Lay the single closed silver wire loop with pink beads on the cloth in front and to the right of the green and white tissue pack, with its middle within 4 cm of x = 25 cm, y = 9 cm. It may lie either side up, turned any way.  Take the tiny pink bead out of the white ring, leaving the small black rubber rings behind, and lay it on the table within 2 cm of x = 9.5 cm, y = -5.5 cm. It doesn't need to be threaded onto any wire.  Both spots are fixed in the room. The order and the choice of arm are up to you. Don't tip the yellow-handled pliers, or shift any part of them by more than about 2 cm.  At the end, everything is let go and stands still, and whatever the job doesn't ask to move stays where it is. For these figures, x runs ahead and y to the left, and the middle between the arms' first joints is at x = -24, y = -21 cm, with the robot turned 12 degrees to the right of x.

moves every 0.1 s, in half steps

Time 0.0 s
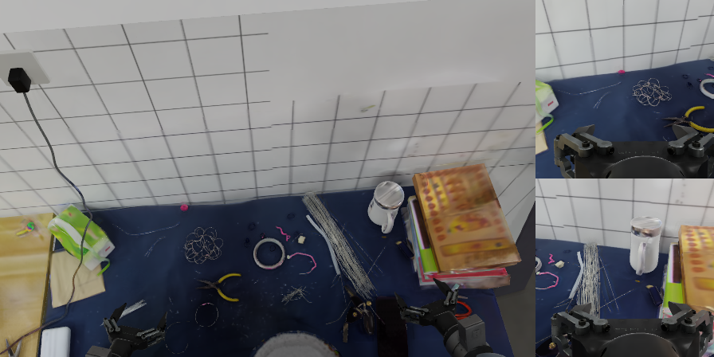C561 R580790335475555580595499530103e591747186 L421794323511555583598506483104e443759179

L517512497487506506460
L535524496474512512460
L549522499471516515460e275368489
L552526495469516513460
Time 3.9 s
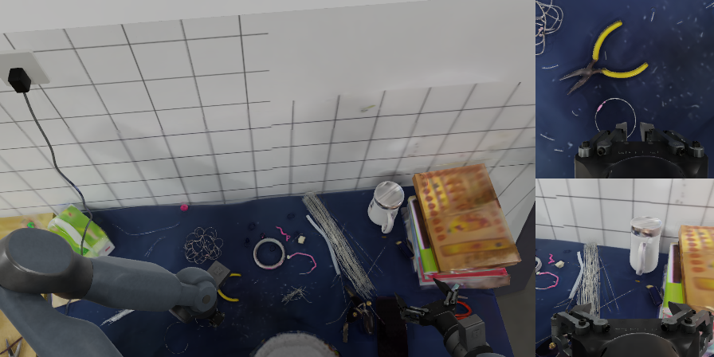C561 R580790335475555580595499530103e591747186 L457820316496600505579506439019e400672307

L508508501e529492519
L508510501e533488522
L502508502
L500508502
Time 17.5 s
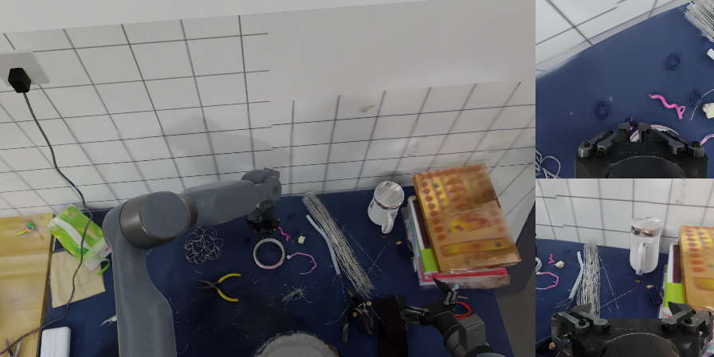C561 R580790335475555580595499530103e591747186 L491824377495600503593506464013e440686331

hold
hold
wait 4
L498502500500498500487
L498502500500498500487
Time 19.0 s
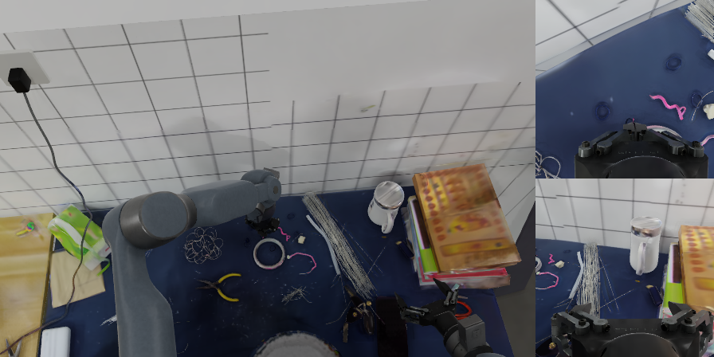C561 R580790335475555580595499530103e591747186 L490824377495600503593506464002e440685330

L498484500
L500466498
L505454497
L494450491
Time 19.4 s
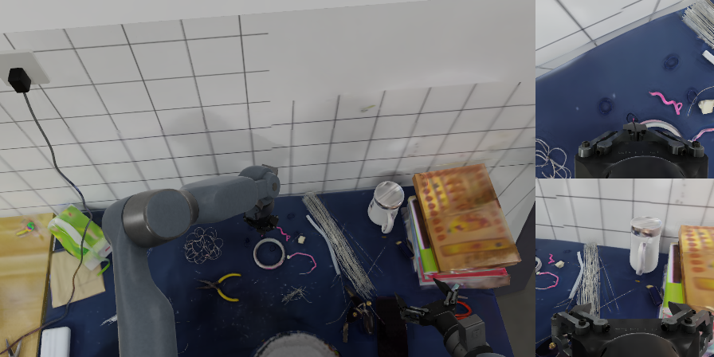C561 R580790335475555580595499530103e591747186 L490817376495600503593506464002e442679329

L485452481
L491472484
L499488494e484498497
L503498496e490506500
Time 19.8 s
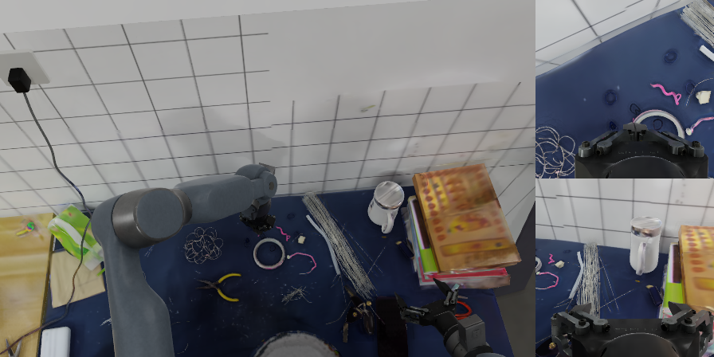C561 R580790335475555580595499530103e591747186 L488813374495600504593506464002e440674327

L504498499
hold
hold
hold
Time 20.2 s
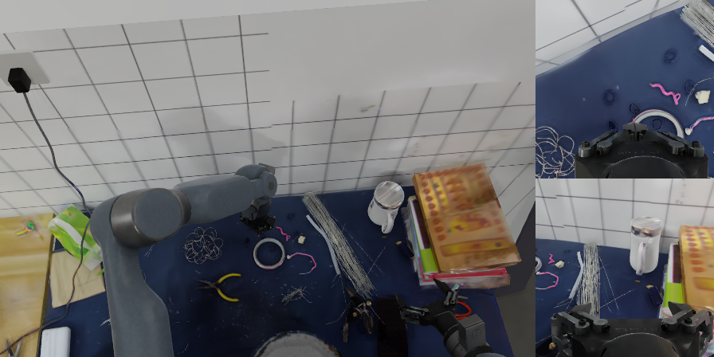C561 R580790335475555580595499530103e591747186 L488813374495600503593506464002e439674327

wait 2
L482498476
L464496453
L462498453e430504484
L462500449e422512482
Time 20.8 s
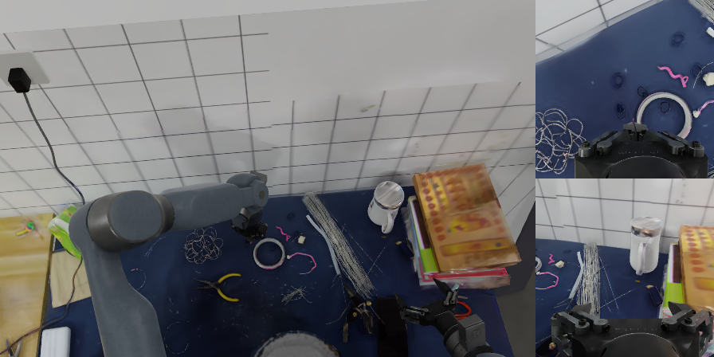C561 R580790335475555580595499530103e591747186 L482812367494600504593507464002e431672324

L464500441
L459500434
L471498458
L469500456
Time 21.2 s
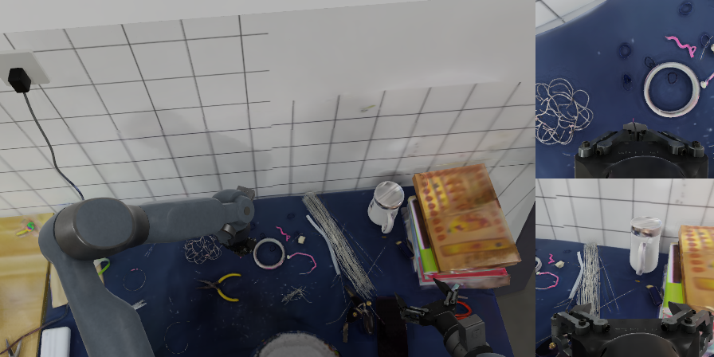C561 R580790335475555580595499530103e591747186 L475812357495600503593506464002e420671320

L460500450e452492473
L450500438e445490468
L471500456
L473502459
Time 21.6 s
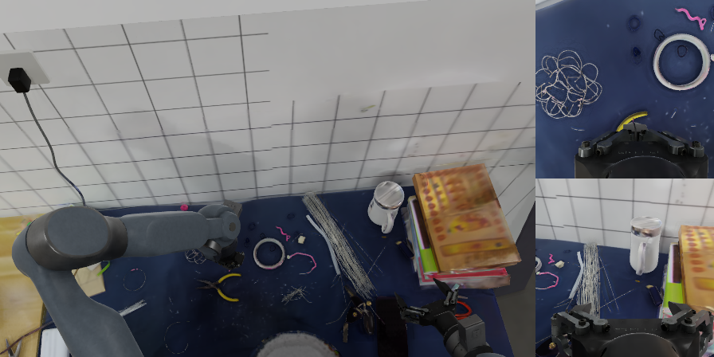C561 R580790335475555580595499530103e591747186 L468811348495600504593506464002e412669315

L462502451
L450504436
L471502456
L471504458e485484479
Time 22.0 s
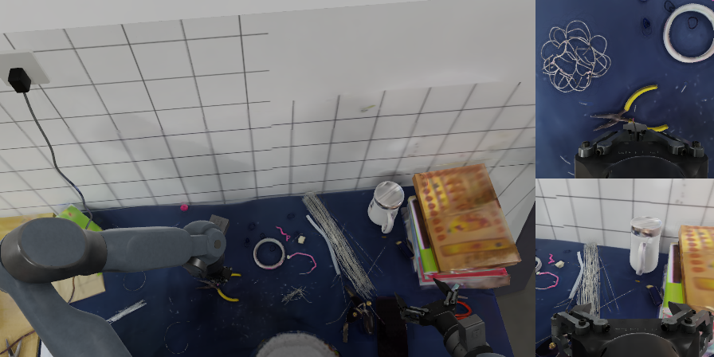C561 R580790335475555580595499530103e591747186 L461812339495600503593506464002e405667309

L462506453e479482472
L452508437
L471504456
L473508459
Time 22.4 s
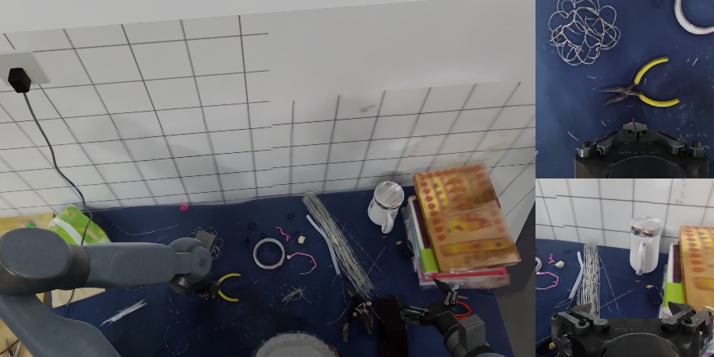C561 R580790335475555580595499530103e591747186 L453813329495600504593506464002e400665304

L467514458
L465518447e481496478
L473514459e491490484
L484506477
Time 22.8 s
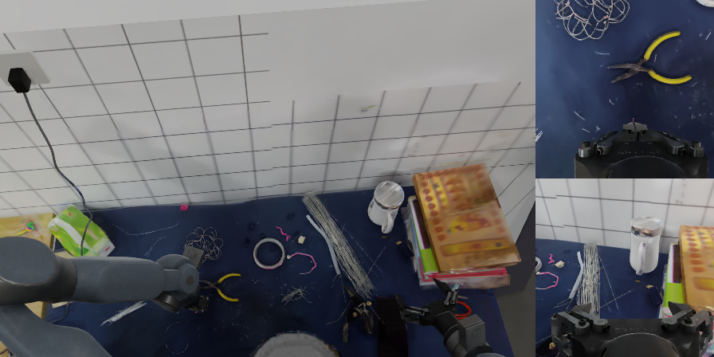C561 R580790335475555580595499530103e591747186 L447816321495600503593506464002e397665300

L492514486
L495520493
L494524489
L495520493e508506512
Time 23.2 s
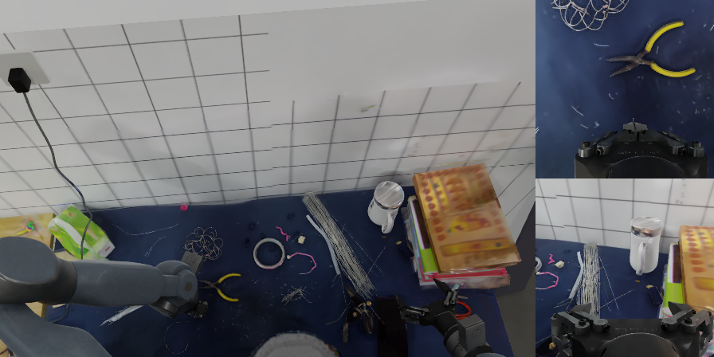C561 R580790335475555580595499530103e591747186 L446819319495600503593506464002e396667301

L494518497e508504512
L494514499
L494514499
L494514499
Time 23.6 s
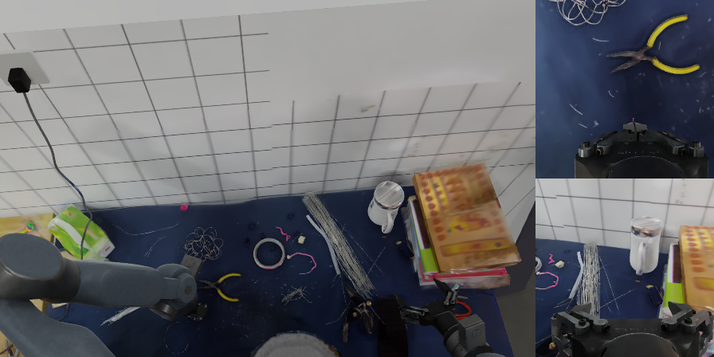C561 R580790335475555580595499530103e591747186 L445822319495600503593506464002e397668302

L494514499
L496510499
L498504500
hold
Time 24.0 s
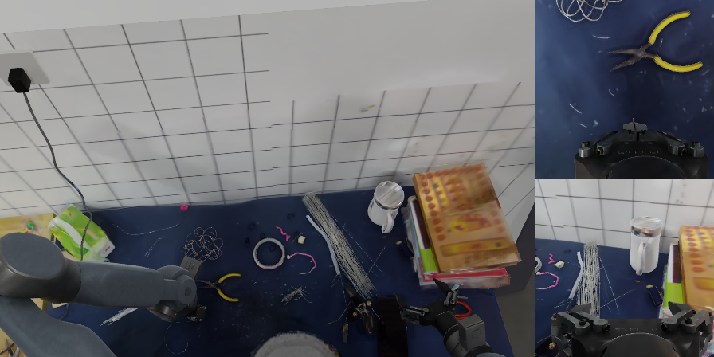C561 R580790335475555580595499530103e591747186 L445823318495600503593506464002e397669303

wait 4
L498502502500498500514
L498502502500500500512
L500500500500500500509
L500500500
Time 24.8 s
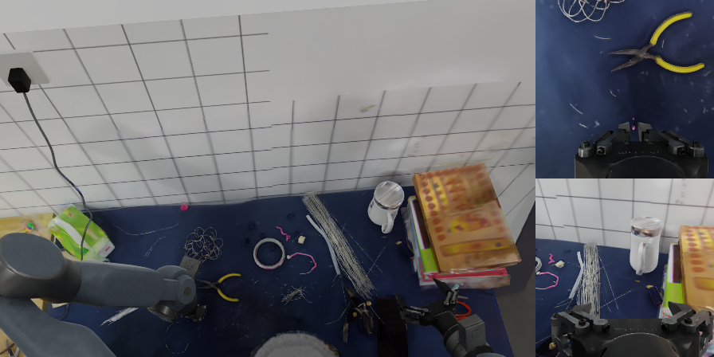C561 R580790335475555580595499530103e591747186 L445823318495600504593506464013e397669303

hold
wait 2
L500486500
L500472500
L491442496500500500540
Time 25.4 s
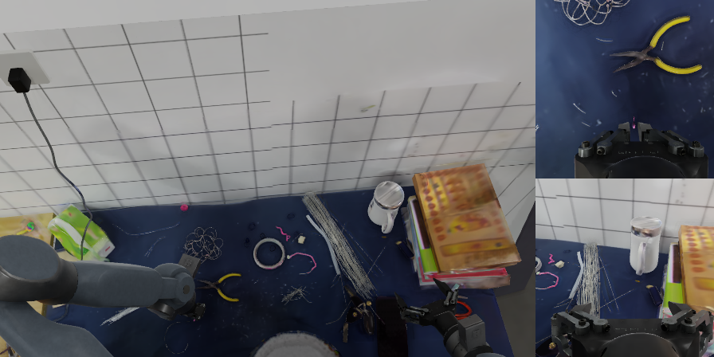C561 R580790335475555580595499530103e591747186 L444819319495600503593506464018e396666299

L477420490500500500540
L466408488502500500534
L456406484500500500514
L473442491500500498505e503446436
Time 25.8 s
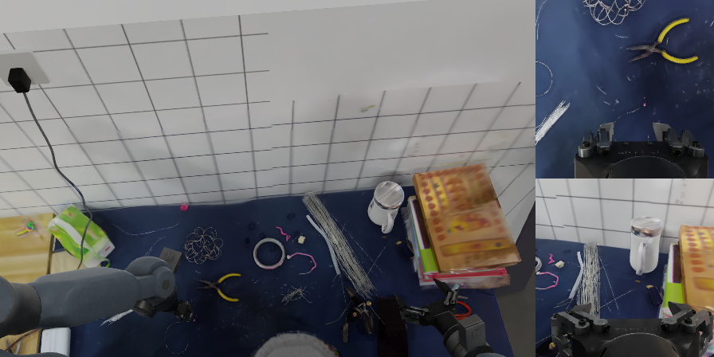C561 R580790335475555580595499530103e591747186 L437803316495600503593506465056e391655283

L494480501e517470485
L498500498
hold
hold
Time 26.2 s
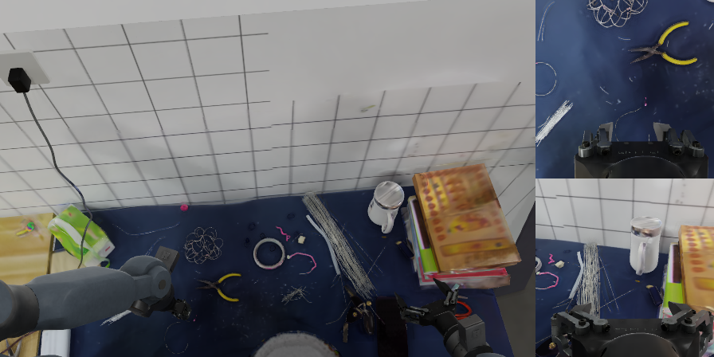C561 R580790335475555580595499530103e591747186 L437801316495600503594506465057e393651281

hold
hold
hold
hold
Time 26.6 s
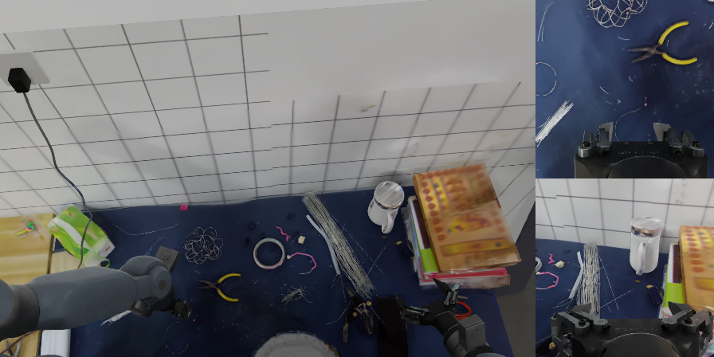C561 R580790335475555580595499530103e591747186 L437801316495600503593506465057e393651281

hold
hold
hold
hold
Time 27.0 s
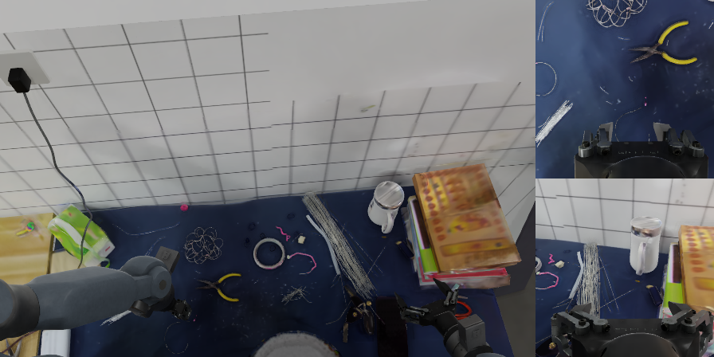C561 R580790335475555580595499530103e591747186 L437801316495600503593506465057e393651281

hold
hold
hold
hold
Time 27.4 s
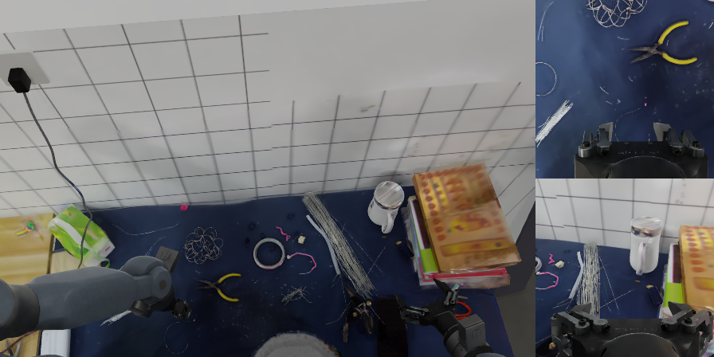C561 R580790335475555580595499530103e591747186 L437801316495600503593506465057e393651281

done
